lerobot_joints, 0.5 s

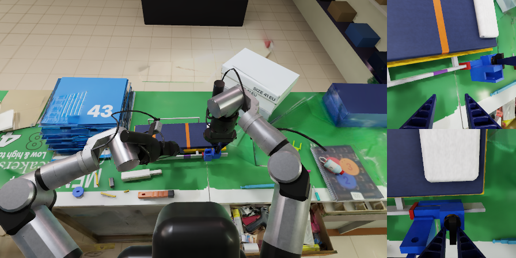R joints 60 -173 -85 -56 -119 92 -56, 474 -152 129, 6 1 -100, 2 -100 -1, 15. L joints -95 71 -65 -110 97 51 22, 441 8 152, 40 -58 -71, -13 -80 59, 36. Camera -5 -1 922, 59 -6 -81, -4 -100 4
{"right_j1.pos": 60.1, "right_j2.pos": -172.8, "right_j3.pos": -85.5, "right_j4.pos": -55.6, "right_j5.pos": -119.0, "right_j6.pos": 92.1, "right_j7.pos": -56.5, "right_grip.pos": 14, "left_j1.pos": -94.6, "left_j2.pos": 70.8, "left_j3.pos": -65.0, "left_j4.pos": -110.2, "left_j5.pos": 96.7, "left_j6.pos": 50.6, "left_j7.pos": 22.3, "left_grip.pos": 35}

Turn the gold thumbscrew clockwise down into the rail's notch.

{"right_j1.pos": 57.2, "right_j2.pos": -170.6, "right_j3.pos": -77.7, "right_j4.pos": -58.1, "right_j5.pos": -125.7, "right_j6.pos": 86.7, "right_j7.pos": -17.1, "right_grip.pos": 8, "left_j1.pos": -94.6, "left_j2.pos": 70.8, "left_j3.pos": -65.0, "left_j4.pos": -110.2, "left_j5.pos": 96.7, "left_j6.pos": 50.6, "left_j7.pos": 22.3, "left_grip.pos": 34}
